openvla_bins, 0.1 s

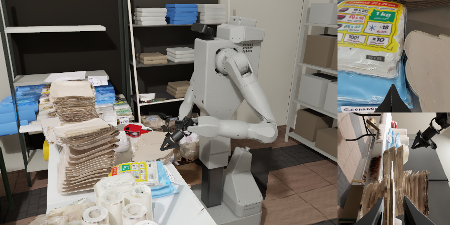R 70 145 2194, -13 35 -93, -1 -94 -35, 24. L -37 207 1682, -75 66 3, -26 -33 91, 0. Camera 944, 0 -94 -34

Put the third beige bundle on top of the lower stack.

129 120 129 128 128 128 70 128 128 128 128 128 128 0
